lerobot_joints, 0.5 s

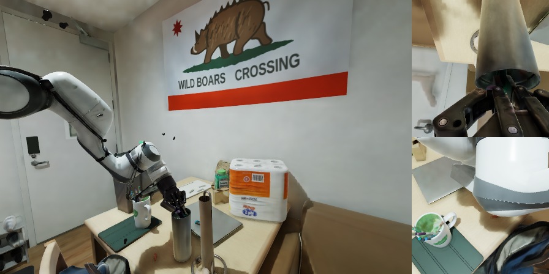R joints -14 25 16 -111 -61 123 119, 626 -130 187, 9 -64 -76, 99 17 -2, 13. Camera 224 -624 575, 74 66 -11, 67 -75 -2
{"j1.pos": -14.4, "j2.pos": 25.2, "j3.pos": 15.9, "j4.pos": -111.3, "j5.pos": -60.7, "j6.pos": 123.3, "j7.pos": 118.9, "grip.pos": 14}

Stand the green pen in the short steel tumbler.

{"j1.pos": -13.1, "j2.pos": 24.6, "j3.pos": 14.0, "j4.pos": -112.5, "j5.pos": -61.3, "j6.pos": 125.8, "j7.pos": 119.8, "grip.pos": 31}
